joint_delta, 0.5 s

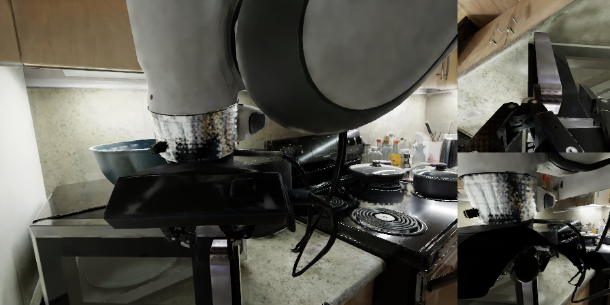R joints -9 -4 54 -125 -19 125 94, 420 338 269, 26 -19 -95, 60 80 1, 47. Camera 163 485 455, 80 -58 -15, -59 -81 -5

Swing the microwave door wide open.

R491462393509615550201454
